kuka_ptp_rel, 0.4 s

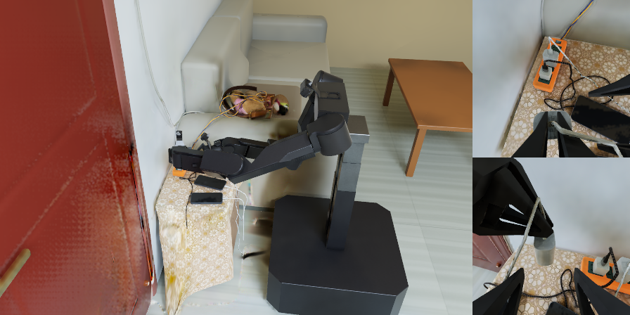R joints -19 -8 14 -85 2 0 36, 568 -32 155, 90 24 -35, 26 -97 0, 55. L joints 66 -7 -53 30 40 -58 -29, 624 -8 175, 20 -74 -64, -97 -25 -1, 9. Camera 162 1500 1239, 11 -82 -56, -99 -14 0

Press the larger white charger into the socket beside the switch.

R: PTP_REL {A1 -2.29, A2 -0.87, A3 -0.35, A4 4.98, A5 0.24, A6 -0.13, A7 -2.46}
R: GRIP(54.3)
L: GRIP(0.0)
